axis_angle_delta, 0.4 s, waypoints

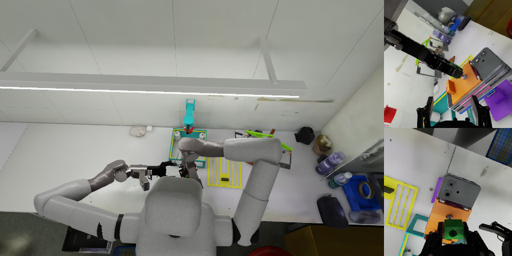R 287 -27 208, -2 0 -100, -33 94 1, 35. L 309 49 205, 10 -98 -18, -62 8 -78, 70. Camera -126 -46 1235, 57 1 -82, 3 -100 1

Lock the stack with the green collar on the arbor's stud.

right position: 0.2 0.0 0.1; rotation: -0.23 -0.90 -0.37 0.5; gripper: 0.0
left position: -0.4 2.1 -3.9; rotation: -0.27 -0.87 -0.41 24.4; gripper: 7.0
